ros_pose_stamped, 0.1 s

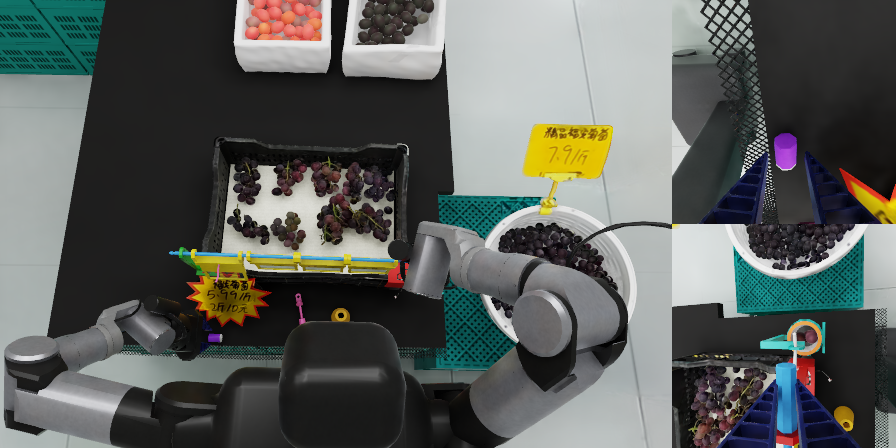R 326 -247 314, 20 -31 -93, -98 2 -22, 17. L 179 313 33, 0 -22 -98, 100 -1 0, 35. Camera 79 -8 1394, 29 -1 -96, 1 -100 2
right_pose: {position: {x: 0.3256, y: -0.2471, z: 0.3137}, orientation: {x: 0.673, y: -0.715, z: 0.186, w: 0.036}}
right_gripper: {position: 0.0169}
left_pose: {position: {x: 0.1789, y: 0.3126, z: 0.0332}, orientation: {x: 0.705, y: 0.700, z: -0.078, w: 0.076}}
left_gripper: {position: 0.0352}

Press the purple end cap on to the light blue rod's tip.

right_pose: {position: {x: 0.3256, y: -0.2470, z: 0.3137}, orientation: {x: 0.673, y: -0.715, z: 0.186, w: 0.036}}
right_gripper: {position: 0.0000}
left_pose: {position: {x: 0.1782, y: 0.3128, z: 0.0273}, orientation: {x: 0.704, y: 0.702, z: -0.078, w: 0.075}}
left_gripper: {position: 0.0362}
